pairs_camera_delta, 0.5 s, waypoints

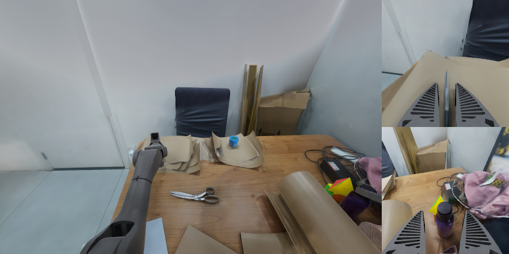R 641 234 528, 26 7 96, 95 18 -26, 94. L -195 133 927, -15 6 99, 98 -10 16, 40. Base. Camera 657, 0 -84 -54

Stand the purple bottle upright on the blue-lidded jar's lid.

R: position x=+6 y=+38 z=+43 rotation rx=-0.5 ry=+0.1 rz=+0.1 grip=+1 | L: position x=+28 y=-23 z=-54 rotation rx=+0.5 ry=+6.8 rz=+4.0 grip=+60 | base forward=+0 left=+0 turn_left=+0.0
